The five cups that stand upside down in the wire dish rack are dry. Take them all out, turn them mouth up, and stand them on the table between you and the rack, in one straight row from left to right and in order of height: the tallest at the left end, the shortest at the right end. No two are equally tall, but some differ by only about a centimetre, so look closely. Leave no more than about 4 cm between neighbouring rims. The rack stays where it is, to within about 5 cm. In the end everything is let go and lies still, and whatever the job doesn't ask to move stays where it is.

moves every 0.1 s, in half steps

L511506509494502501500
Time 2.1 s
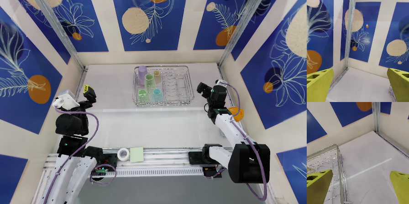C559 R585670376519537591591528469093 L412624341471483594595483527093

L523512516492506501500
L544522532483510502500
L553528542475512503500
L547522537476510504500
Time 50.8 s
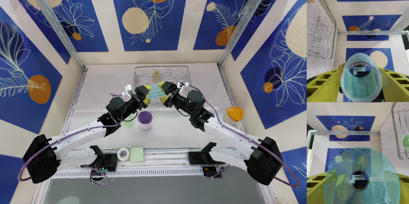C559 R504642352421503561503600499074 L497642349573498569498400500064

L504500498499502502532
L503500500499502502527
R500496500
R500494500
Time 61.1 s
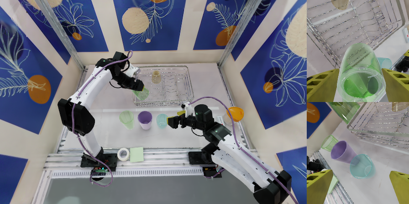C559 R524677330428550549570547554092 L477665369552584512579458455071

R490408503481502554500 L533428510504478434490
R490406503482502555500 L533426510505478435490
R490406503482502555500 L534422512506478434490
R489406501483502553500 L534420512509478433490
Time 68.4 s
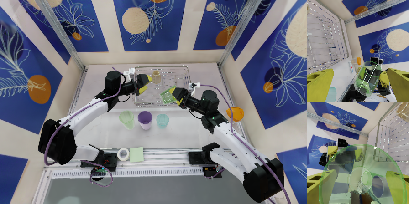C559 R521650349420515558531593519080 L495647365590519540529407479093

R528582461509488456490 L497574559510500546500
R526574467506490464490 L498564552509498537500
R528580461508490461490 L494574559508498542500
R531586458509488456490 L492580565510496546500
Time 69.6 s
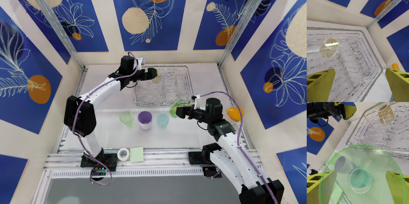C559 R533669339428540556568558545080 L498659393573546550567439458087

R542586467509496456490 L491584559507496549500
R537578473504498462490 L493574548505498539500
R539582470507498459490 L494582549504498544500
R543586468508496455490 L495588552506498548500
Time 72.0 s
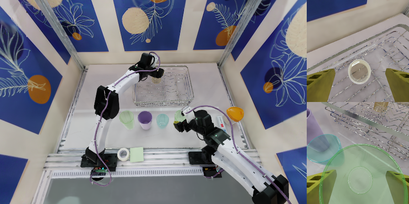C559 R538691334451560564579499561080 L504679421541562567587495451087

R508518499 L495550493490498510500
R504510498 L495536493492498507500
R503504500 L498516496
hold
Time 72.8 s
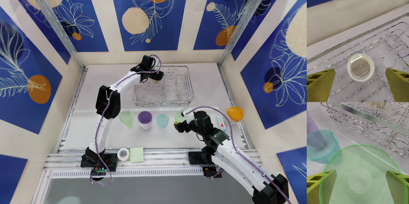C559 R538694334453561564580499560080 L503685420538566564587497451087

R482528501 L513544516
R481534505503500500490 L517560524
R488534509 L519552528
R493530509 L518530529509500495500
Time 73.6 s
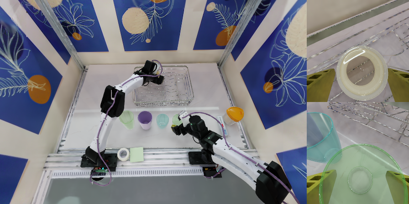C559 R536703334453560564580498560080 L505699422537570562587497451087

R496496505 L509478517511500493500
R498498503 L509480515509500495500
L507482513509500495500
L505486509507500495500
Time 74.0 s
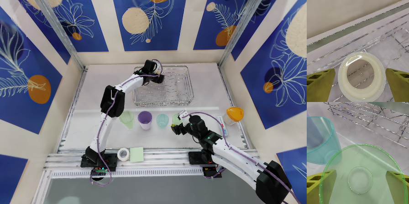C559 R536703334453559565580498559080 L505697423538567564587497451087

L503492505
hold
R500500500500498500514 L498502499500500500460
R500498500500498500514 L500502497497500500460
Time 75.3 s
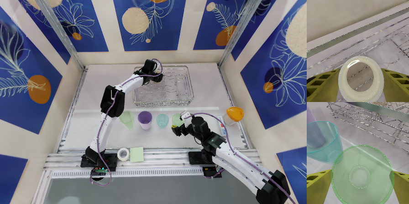C559 R538698332452556567581498559092 L506695424539565566587497451064

R537430447484500508500 L492354481519498489490
R535428446476498511500 L488338470519494479490
R525438443469494514500 L484342459517492472490
R509454453463492521500 L480366448511486460490
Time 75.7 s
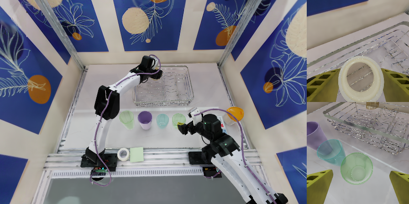C559 R544683329450554568583507555092 L504681420541560569588493453064

R490458464462488529500 L482384445508482451490
R475462480462488536500 L482396442506480444490
R465462490462486541500 L485392442508480438490
R458454495464488548500 L489384443511480435490
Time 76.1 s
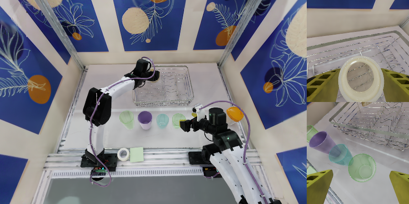C559 R543678329442557559581528552092 L498677410543555572590475465064

R459442501468490551500 L492376443510482432490
R457430507471492553500 L494374439512482430490
R457424512472494555500 L494378437512482430490
R460422515474496556500 L491386434510482432490
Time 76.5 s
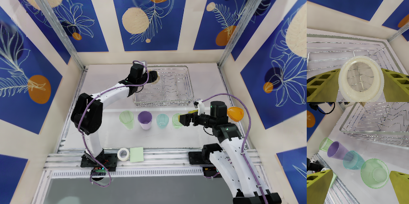C559 R538673331430552550572553545092 L496669401547544576584451476064

R462422516474496556500 L490392436510482432490
R464420517475496554500 L487396436510480432490
R464420517473496553500 L482398435509478433490
R465418518473498553500 L481398434509476433490
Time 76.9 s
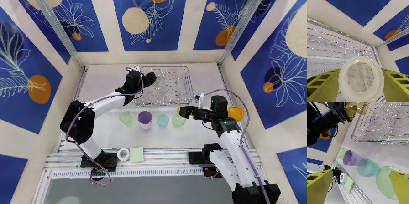C559 R534666335420541544558574535092 L495663390551533580570430485064

R467418520472498555500 L478398434509474433490
R468416521472498555500 L477402436509474433490
R470416522473498553500 L474408436509474433490
R461418523473498553500 L472414435508472432490
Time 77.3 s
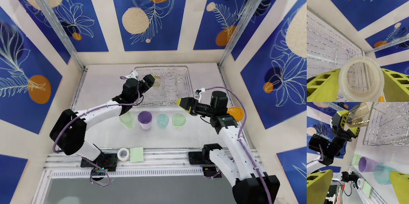C559 R530658340414527542539590522092 L495657380549522584551414493064

R453422524475496551500 L471416434506472434490
R435432525474496546500 L473418438507472437490
R423442526476496540500 L471422444506474441490
R429454528480500532500 L468430454507476447490
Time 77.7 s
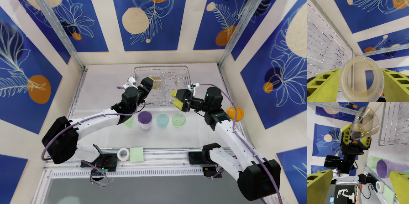C559 R519650343407514535519598510092 L495651370545512589529404498064

R442458535483506528500 L467440458506478454490
R453456537489510524500 L469448465505480458490
R458454533494510521500 L472452468506482464490
R464452530496510518500 L471456472505484468490
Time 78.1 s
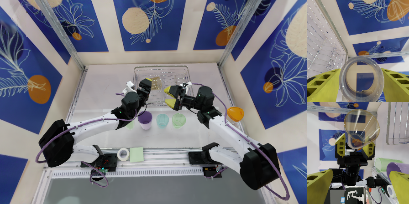C559 R511649346407509535510599501092 L494648366539507592515401501064

R471450528500508516500 L471458475505486474490
R477454523502508514500 L472460478506490477490
R481462521501506511500 L472464481506490479490
R481464518500506510500 L475466480508492481490
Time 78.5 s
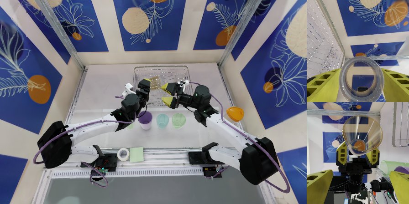C559 R507646348407506536506600500092 L493646364536505593508400502064

R481464518500506510500 L478468480506492482490
R481464518501504508500 L479468478506494482490
R481468518501504508500 L478466480506494482490
R486470514501504508500 L476466481507494485490
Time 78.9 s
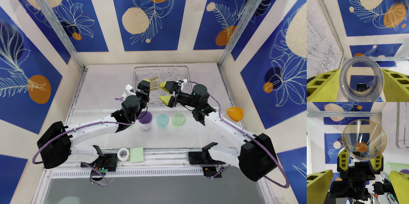C559 R505645350407504537504600498092 L493646362535504594505400502064

R490472510502504507500 L478468485507494485490
R494472508503504505500 L477472487507496488490
R495474509502504504500 L479472488506496489490
R494476508 L479474488506498489490
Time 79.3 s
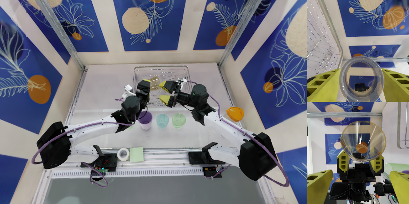C559 R505644350407503537503600498092 L493645362534503594503400502064

R494476508 L479474488506498489490
R495482506 L483476489506498492490
R498492506 L491484495504498495490
L497496500
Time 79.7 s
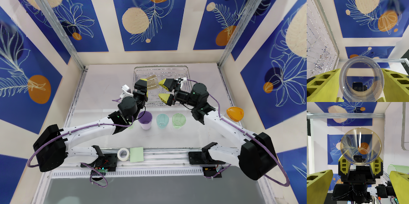C559 R504641351408501539501600499092 L491642361533499594499400499064

L500504500
L501504498
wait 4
R500500497 L507502495500502500490
R497500498501500498500 L512502491500504500490
R497500498502500497500 L525502479500508500490
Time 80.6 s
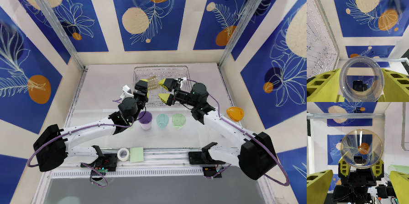C559 R504641351408501538501600499092 L492642360534499594499400499064

R498500499501502496500 L535500472500512500490
L541500464500516500490
R503506500 L543500462500516500490
R503508500 L536500467500514500490
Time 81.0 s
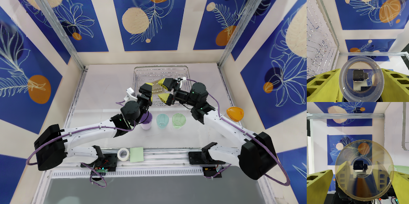C559 R503641351408502539502600498092 L498642354542499591499400500064

R503504500 L531498471500512500490
L519498482500508500490
R502498497 L513498490
R502496497503500500460 L507498498
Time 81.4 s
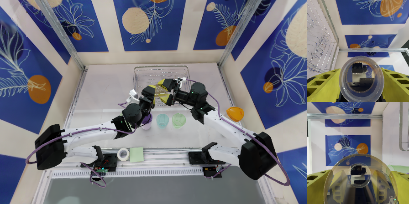C559 R503642351408504539503600498083 L501642350546499589499400500064

R502494497504500501460
R501494496503500502460
R501494498502500501460
R500494497502500501460
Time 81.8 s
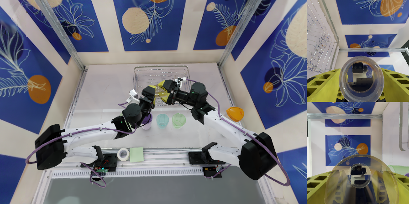C559 R503642351408504539504600498070 L502642350546499589499400500064

R500494497502500501460
R501496498 L502498501500500500530
R500496497 L502498501500500500530
R500496497 L502498501500500500526
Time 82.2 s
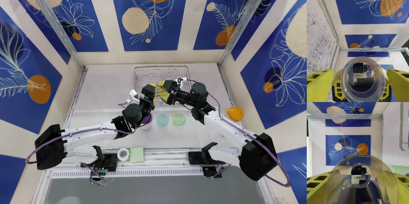C559 R504641351408503539503600499070 L502642350546499589499400500092

hold
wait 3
R509502505 L495500496
R518502506 L487500490
R538504510501500498490 L469500481
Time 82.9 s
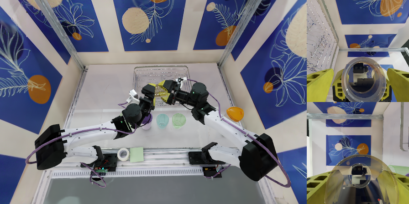C559 R505641351409503541503600499070 L501641350546498589498400499093

R557506512 L451502474
R567518499507494488490 L430510485499494507500
R566538481507486478490 L421526504499488514500
R556560465509482466490 L421538529497484523500
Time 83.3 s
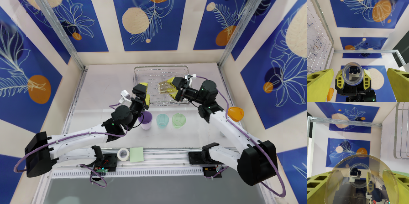C559 R516640355411504545507599507070 L491636348542493590493400495093

R549578457505480461490 L420548546496480528500
R538578456503480461490 L434548545495484529500
R538580456503480461490 L438546540495486529500
R540576455503480461490 L437542537495488529500
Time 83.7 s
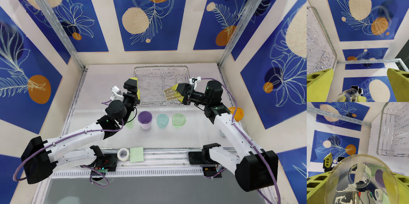C559 R523647352411516542524596512070 L480636356531494595499400494093

R541562458504482465490 L440540534495490526500
R542554457509482466490 L436540533493490528500
R543550452510480465490 L434542532493490528500
R540546453509480469490 L438544527492490527500
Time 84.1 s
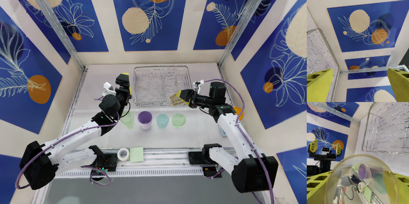C559 R532658349415533542544588520070 L466636364520494598506400493093

R541548451508480468490 L436544523490490525500
R541550448506480469490 L434542522489490527500
R537544450507482472490 L434540519490490525500
R538544451507482472490 L431540517489490524500
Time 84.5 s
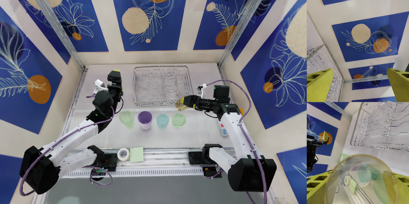C559 R538664345420544541556578527070 L456636368511495599513401494093

R543546452506484469490 L429540515489490524500
R542542457505486471490 L433542511487490523500
R543544455506488469490 L430542508487490523500
R544546453508486468490 L428544507487490523500
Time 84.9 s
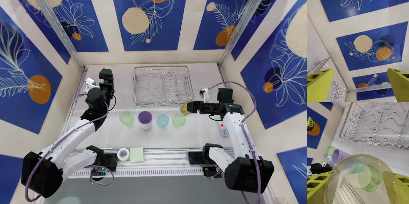C559 R546671342426554541567565536070 L443636372502496600519402496093

R542544454505488471490 L432542505485490522500
R541550451504488472490 L430542501485490522500
R541556448502488471490 L430540495484490520500
R537558447500488474490 L432538495485490519500
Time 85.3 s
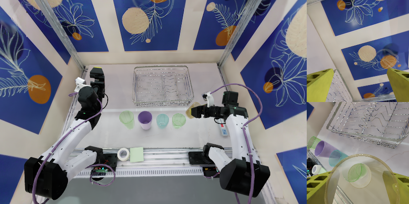C559 R556676339438563546578544545070 L427636373490497599526404500093

R535564446497488475490 L431540491485490519500
R536564444498488473490 L429542490482490519500
R532562446496490476490 L433542488484490518500
R528560448497488475490 L434540484484490518500
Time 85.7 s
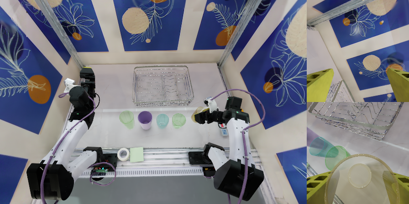C559 R564683336449571549583525550070 L414636372479497598532405504093

R523558452499488476490 L435540482482490516500
R520558455497490478490 L436540480482490516500
R506550467498492480490 L445540479482492514500
R493542479498492486490 L460540483483496512500
